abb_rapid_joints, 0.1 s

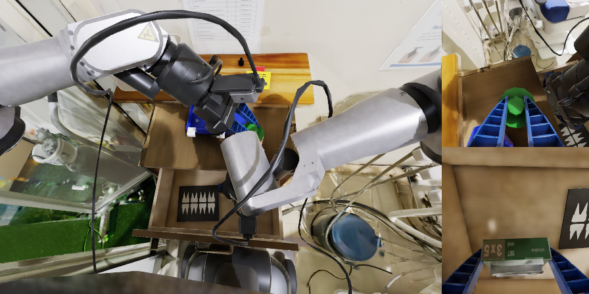R joints -88 -32 98 -116 116 -68 17, 241 -19 -131, 5 1 -100, -8 100 1, 83. L joints -78 58 -68 -97 -58 -55 -31, 350 -24 59, -16 -69 -71, -97 23 0, 24. Camera 135 -10 444, 39 13 -91, 10 -99 -9
T_ROB_R: MoveAbsJ [-88.2,-32.0,97.8,-116.4,115.9,-68.4,17.2], vmax, fine, tool0;
T_ROB_R: g_MoveTo 83.3;
T_ROB_L: MoveAbsJ [-78.2,57.7,-68.2,-97.1,-58.4,-55.1,-30.7], vmax, fine, tool0;
T_ROB_L: g_MoveTo 23.6;

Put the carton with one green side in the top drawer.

T_ROB_R: MoveAbsJ [-87.5,-31.3,98.6,-115.6,117.9,-68.1,17.7], vmax, fine, tool0;
T_ROB_R: g_MoveTo 80.3;
T_ROB_L: g_MoveTo 0.0;
